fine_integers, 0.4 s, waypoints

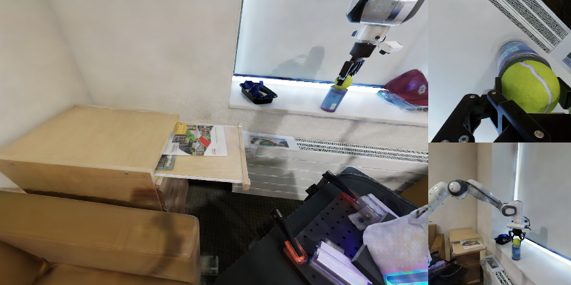R 432 -577 180, 0 0 -100, -1 100 0, 66. Camera 138 358 408, 62 -45 -64, -54 -84 6
43171,-57678,17968,-124,31401,52,6562

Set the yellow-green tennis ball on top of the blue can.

43160,-57563,18044,-140,31438,-61,8980
